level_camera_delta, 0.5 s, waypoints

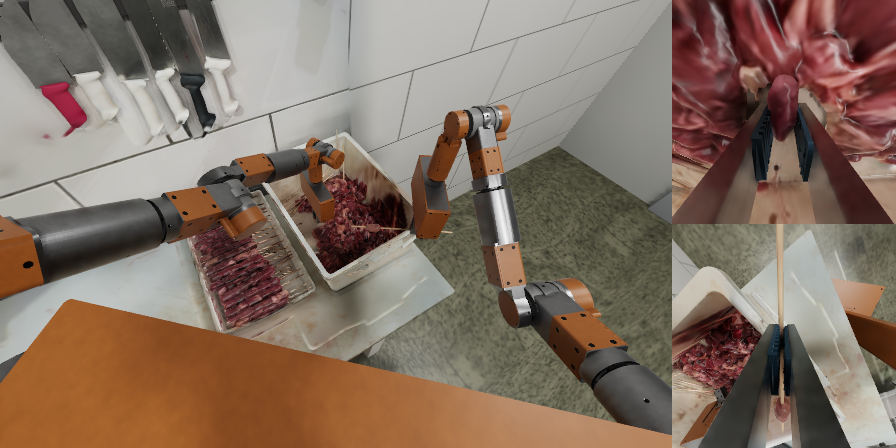R 198 577 404, 0 100 -1, -8 -1 -100, 2. L -54 774 586, 0 100 -1, 44 -1 -90, 16. Base. Head 12 54. Camera 791, 1 81 58, 100 -1 0

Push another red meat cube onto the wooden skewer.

R499496501500499501498 L509450504500500500494 B500500500 E499499
